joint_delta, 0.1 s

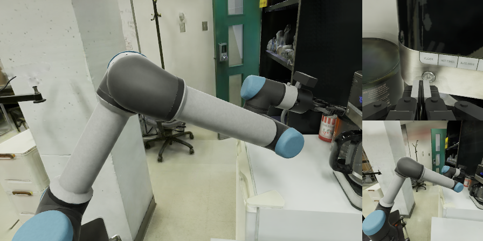R joints -190 -52 82 -188 -108 7, 851 -95 245, 82 -46 -35, -50 -87 0, 1. Camera 150 -454 529, 39 84 -39, 89 -45 -10

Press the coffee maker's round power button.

R498503496503502499499
